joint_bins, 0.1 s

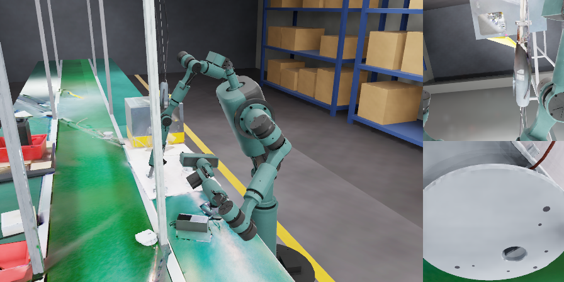R joints 47 121 86 84 19 15 -155, 588 -156 73, 29 -7 -95, 23 97 0, 65. L joints 18 51 -5 -120 100 -7 35, 398 32 227, 11 -98 -14, 99 9 14, 86. Base. Head 6 63. Camera 555 1583 860, -14 -93 -34, -99 15 0

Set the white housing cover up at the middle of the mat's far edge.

124 129 127 126 128 126 129 74 128 128 128 128 128 128 128 255 128 128 128 128 128
